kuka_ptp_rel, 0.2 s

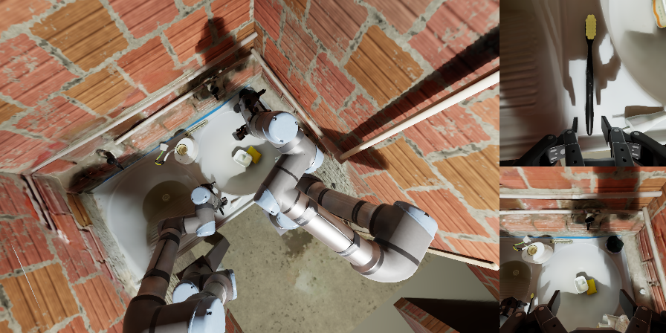R joints -71 -54 -112 -77 81 17, 380 -326 457, 46 0 -89, 0 -100 0, 88. L joints -116 -97 -137 -48 86 -20, 224 -10 36, -22 3 -98, -11 -99 0, 38. Camera 134 -164 1201, 15 -10 -98, -59 -81 -1

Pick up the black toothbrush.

L: PTP_REL {A1 -0.04, A2 -0.42, A3 -0.21, A4 0.63, A5 -0.01, A6 -0.04}
L: GRIP(38.4)
